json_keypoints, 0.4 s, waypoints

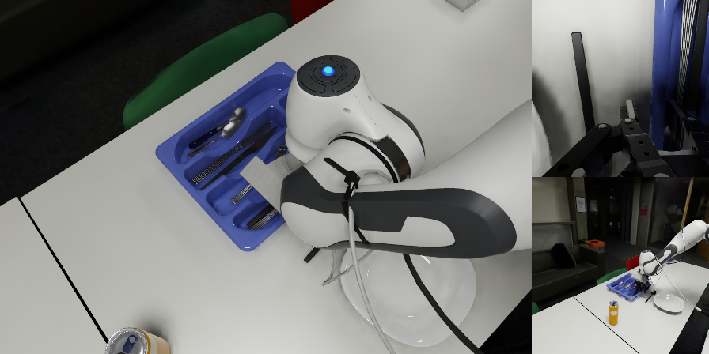R 639 8 38, -2 0 -100, 100 3 -2, 32. Camera 463 258 728, 34 -29 -89, -66 -76 0
{"arm": {"points": [642.0, 9.0, 158.5, 613.3, 7.7, 39.1, 665.5, 9.2, 37.9]}}

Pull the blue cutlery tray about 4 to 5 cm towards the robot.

{"arm": {"points": [609.1, 8.9, 159.6, 582.8, 7.7, 39.6, 635.6, 9.3, 39.6]}}
